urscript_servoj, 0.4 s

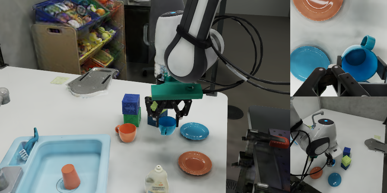R joints -24 35 -1 -135 -5 170 55, 446 -194 71, 0 -1 -100, 96 29 0, 58. Camera 340 492 569, 22 -84 -50, -97 -25 0
servoj([-0.4138, 0.6108, -0.0118, -2.3541, -0.0931, 2.9633, 0.9590])
rq_move(86)

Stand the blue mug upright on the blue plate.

servoj([-0.5533, 0.5549, -0.0086, -2.4511, -0.0945, 3.0010, 0.9194])
rq_move(204)
